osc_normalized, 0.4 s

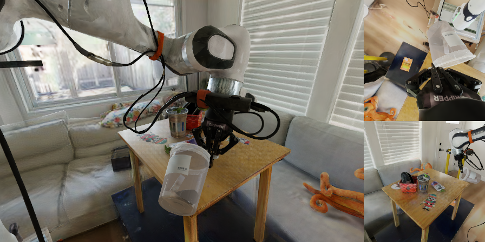R 462 -195 100, -37 -8 -93, -29 96 4, 6. Camera 133 -437 385, 64 67 -38, 72 -70 -3

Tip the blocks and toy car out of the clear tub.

[0.001, 0.000, 0.006, -0.005, 0.001, 0.004, 1.00]
